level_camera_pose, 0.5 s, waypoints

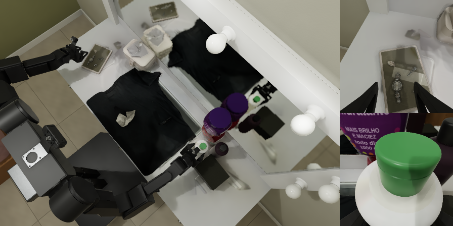R 155 1209 171, 69 42 59, 65 0 -76, 60. L -522 1235 761, 41 67 62, 83 1 -56, 51. Camera 1367, 0 96 29, 100 0 0
R539802293569542559565500424060 L370809440541567562583501444051

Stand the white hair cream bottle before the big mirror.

R539797293570538560565499424019 L370809440542566562582500443052
